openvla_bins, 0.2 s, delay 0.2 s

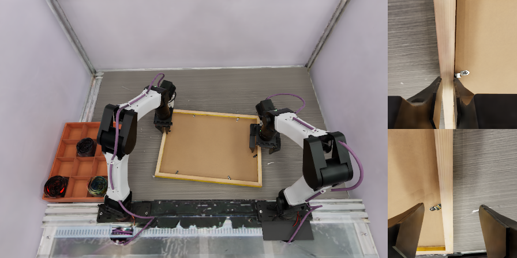R 286 88 998, 6 37 93, 99 7 -10, 67. L -130 6 1071, 3 41 91, 99 9 -7, 15. Camera 954, -2 -50 -87

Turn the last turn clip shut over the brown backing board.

128 129 128 128 128 128 195 128 128 128 128 128 128 0
